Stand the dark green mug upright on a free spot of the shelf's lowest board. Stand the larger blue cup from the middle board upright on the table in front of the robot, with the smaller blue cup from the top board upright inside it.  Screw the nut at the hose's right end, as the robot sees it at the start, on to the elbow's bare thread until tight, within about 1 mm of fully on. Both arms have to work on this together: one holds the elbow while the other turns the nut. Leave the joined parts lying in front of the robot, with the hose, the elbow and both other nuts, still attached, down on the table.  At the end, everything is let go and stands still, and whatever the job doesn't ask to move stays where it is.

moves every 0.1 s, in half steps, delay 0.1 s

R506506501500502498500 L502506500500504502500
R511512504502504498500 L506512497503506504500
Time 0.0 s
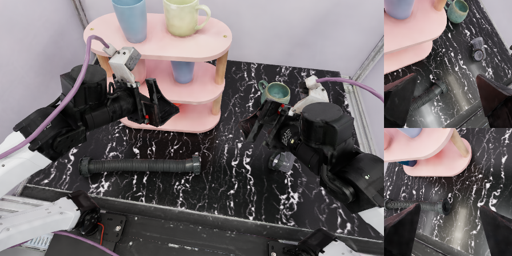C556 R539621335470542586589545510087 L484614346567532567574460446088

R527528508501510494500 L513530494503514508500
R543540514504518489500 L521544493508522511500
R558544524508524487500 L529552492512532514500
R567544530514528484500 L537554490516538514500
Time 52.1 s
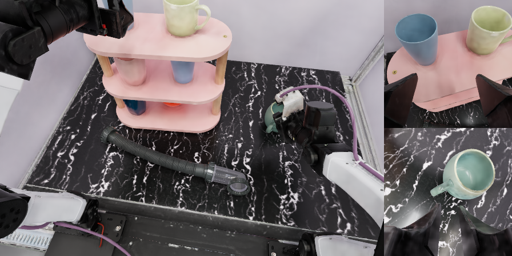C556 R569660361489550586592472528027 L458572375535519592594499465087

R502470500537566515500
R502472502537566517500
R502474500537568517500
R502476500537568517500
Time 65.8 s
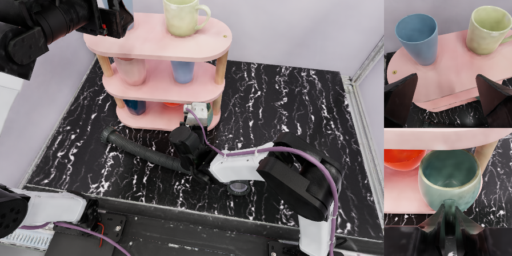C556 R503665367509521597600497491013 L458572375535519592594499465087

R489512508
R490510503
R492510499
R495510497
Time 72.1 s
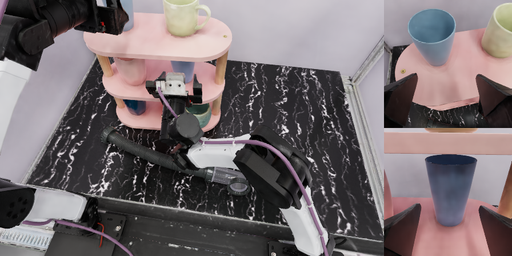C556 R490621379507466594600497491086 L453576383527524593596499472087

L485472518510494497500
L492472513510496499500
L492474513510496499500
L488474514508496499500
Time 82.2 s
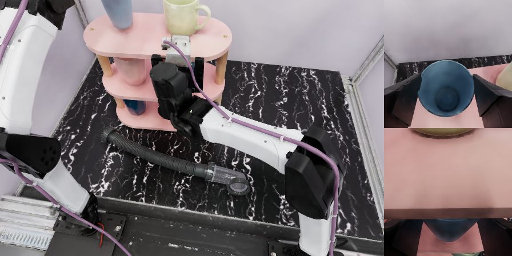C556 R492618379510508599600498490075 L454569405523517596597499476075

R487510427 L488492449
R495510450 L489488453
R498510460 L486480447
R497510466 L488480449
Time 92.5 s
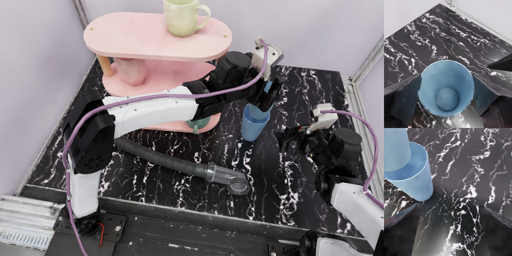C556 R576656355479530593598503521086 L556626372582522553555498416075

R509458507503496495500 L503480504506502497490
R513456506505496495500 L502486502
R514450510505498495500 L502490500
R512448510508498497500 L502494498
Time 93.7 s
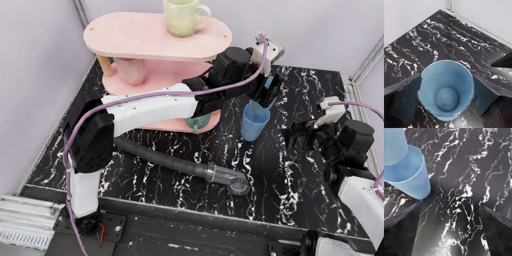C556 R579651356477531592597502523086 L556623373583520553554500416075

R501488504
hold
hold
hold
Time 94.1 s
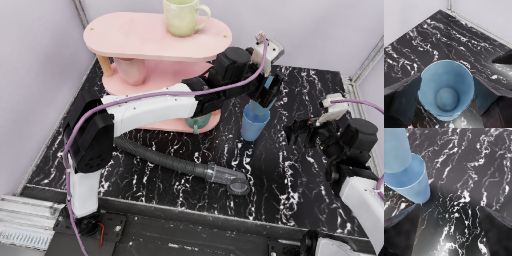C556 R579649356477529593597501523086 L556623373583520553554500416075

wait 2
L500508500
L500512500
L500528502
L500544502
L500572502
L502590500
L502600502
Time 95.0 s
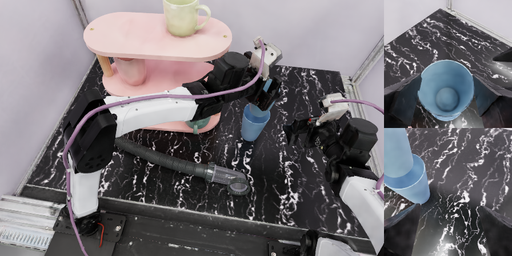C556 R579650356478529593597501523086 L556629372583519553554500416075

L502600502
L502572502
L504554501
L504540501
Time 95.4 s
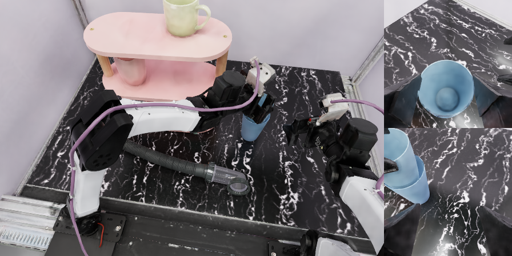C556 R579649356478529593597501523086 L556643372582522553554500416075

L502536502
L500544500
L500546500
L500542500
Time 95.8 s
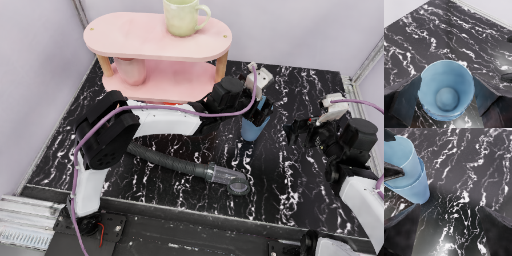C556 R579649356478529593597501523086 L556646373583519553554500416075

L498536500
L498534498
L498534498
L498534498
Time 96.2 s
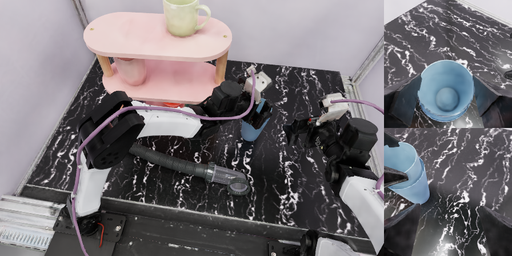C556 R579649356478529593597501523086 L556648373583518553554500416075

L498534498
L498534498
L498530498
L496528499
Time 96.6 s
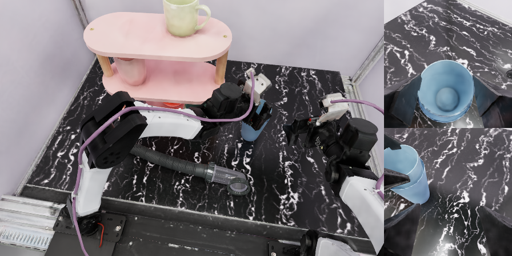C556 R579650356478529593597501523086 L556650373583518553554500416075

L496526499
L495524497
L495524497
L495524497
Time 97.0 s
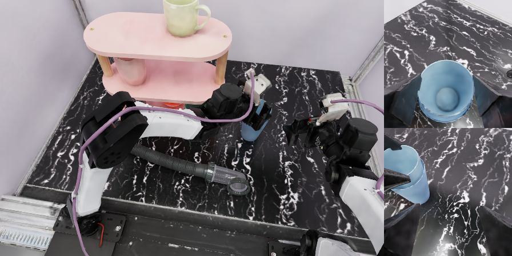C556 R579650356478529593597501523086 L556650373583518553554500416075

L496524499
L498516498
L500508500
hold
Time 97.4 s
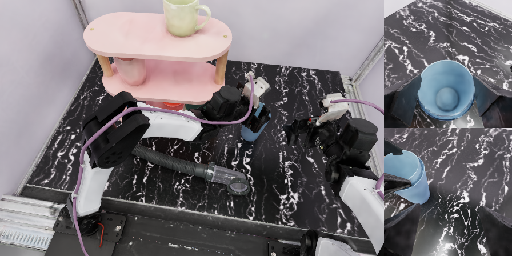C556 R579650356478529593597501523086 L556653372583520553554500416075

hold
hold
L500496500500500498514
L500498500500500498513
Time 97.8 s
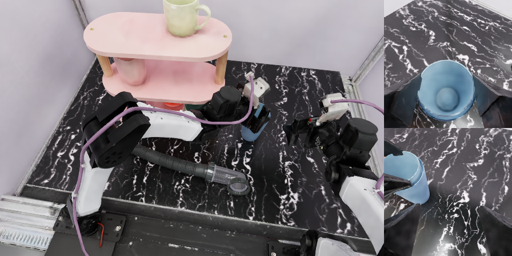C556 R579650356478529593597501523086 L556653372583520553554500416075

L500498500500500498512
hold
hold
L500504498
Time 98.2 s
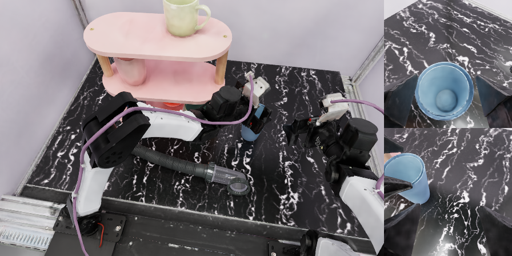C556 R579650356478529593597501523086 L556653373583519553554500416087

hold
L496496499
L493488497
L482470489
L471450482
L447424468
L427394456
L418388452501498496500
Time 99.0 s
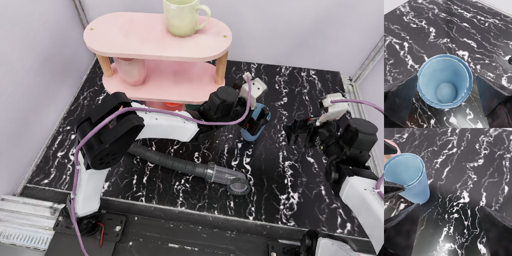C556 R579650356478529593597501523086 L550650369582522553554500416087

L418394454
L420420455
L443460468
L441472468495498507500
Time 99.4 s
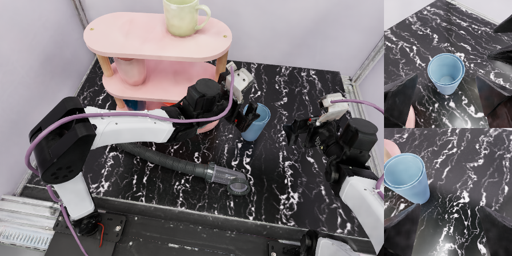C556 R579650356478529593597501523086 L540635362583517553554500416087

L436472467495496507500
L421466459495496507500
L434460467
L433454470
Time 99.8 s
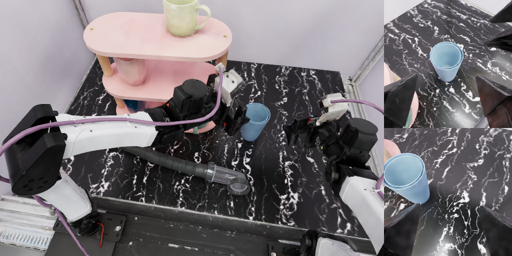C556 R579650356478529593597501523086 L531631357583520553554500416087

L427466471498494500500
L412482465495492505500
L429484474497492505500
L428478478496492503500
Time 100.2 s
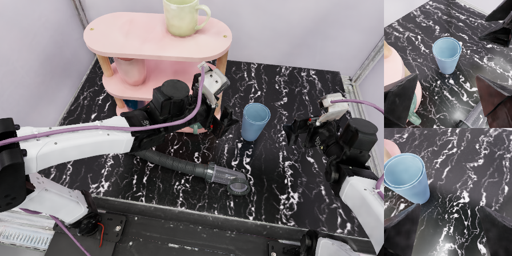C556 R579650356478529593597501523086 L522626352583518553554499416087

L422486481497490505500
L407502475495490509500
L397504475495488507500
L397506477497486507500
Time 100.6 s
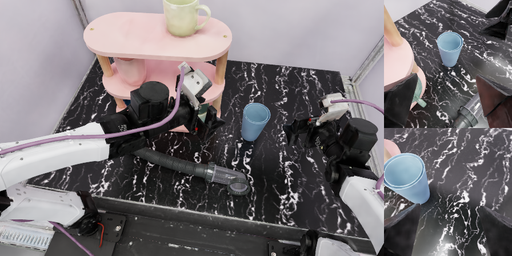C556 R579650356478529593597501523086 L511623348581518555556499417087

L406516482495486507500
L432524490493490509500
L443530496493490509500
L451536499493490509500
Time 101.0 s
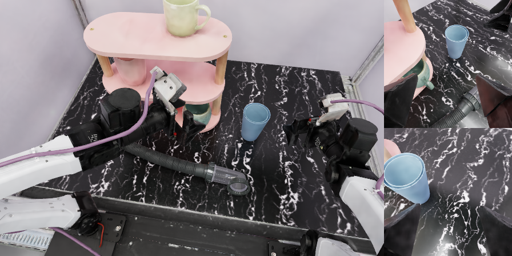C556 R579650356478529593597501523086 L500622345579518559560499420087

L453538497493492509500
L457528496495494507500
L464518499497494505500
L469516499497496505500
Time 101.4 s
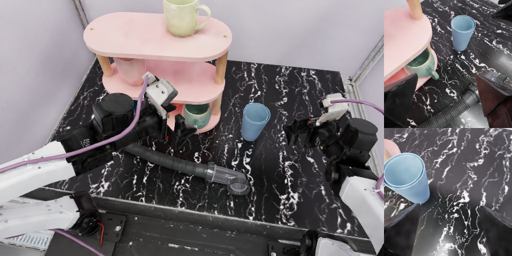C556 R579650356478529593597501523086 L495626345576520562563499422087

L473518498497496505500
L475520498497496505500
L477522497
L479520497
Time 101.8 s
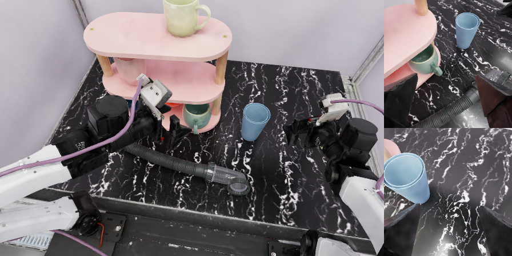C556 R579650356478529593597501523086 L492628345575521563564499423087

L484516498
L488510498
L491508497
L491506497
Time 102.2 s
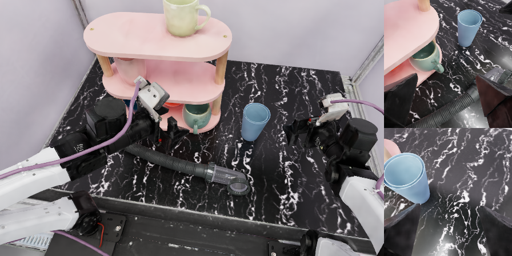C556 R579650356478529593597501523086 L491629345575521563565499424087

L491506497
L491506497
L494506499
L496506499
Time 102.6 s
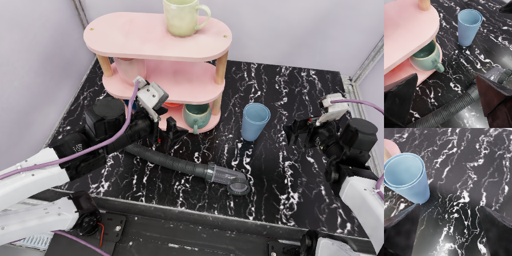C556 R579650356478529593597501523086 L490629345574521563565499424087

L498506498
L500504500
hold
hold
